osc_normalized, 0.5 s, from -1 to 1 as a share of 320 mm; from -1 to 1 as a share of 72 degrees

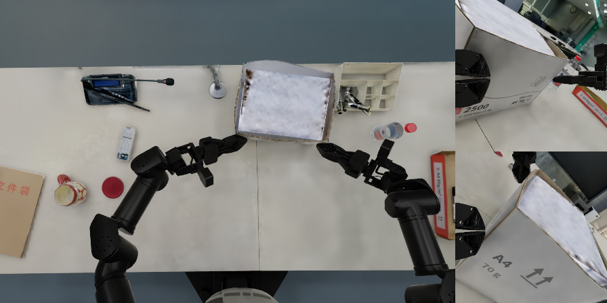R 521 -287 143, 45 78 -44, 57 -63 -53, 0. L 542 -17 150, 28 -90 -33, -68 5 -73, 0. Camera 474 30 1172, 3 1 -100, 0 -100 -1

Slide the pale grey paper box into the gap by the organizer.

[0.030, -0.007, 0.000, -0.019, 0.002, 0.004, 1.00, 0.016, -0.009, 0.000, 0.000, -0.001, 0.002, 1.00]
